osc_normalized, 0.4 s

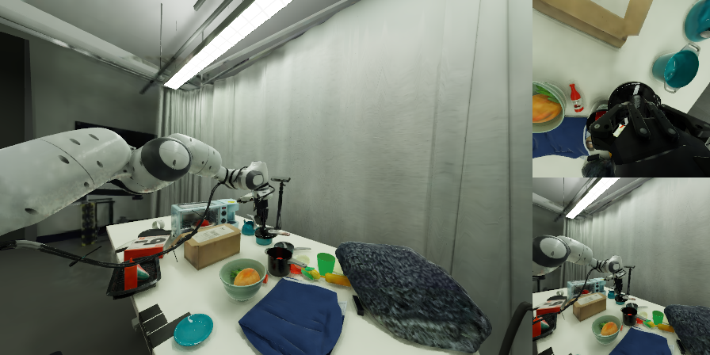R 792 199 154, 13 0 -99, 92 36 13, 21. Camera 178 -393 449, 73 68 -4, 69 -73 3

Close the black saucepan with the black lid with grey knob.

[-0.099, -0.267, -0.023, -0.010, 0.061, 0.018, 0.99]
